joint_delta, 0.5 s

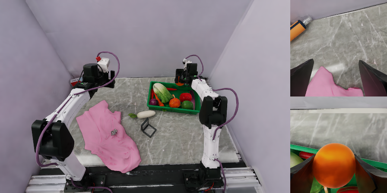R joints 1 135 116 -16 -4 2, 638 -291 118, 82 8 -57, 4 -100 -7, 69. L joints -10 103 90 -14 3 5, 524 216 241, 87 -20 -45, -24 -97 -5, 85. Camera -73 5 823, 62 -3 -79, -4 -100 1

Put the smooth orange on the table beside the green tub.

R496446463519483500490
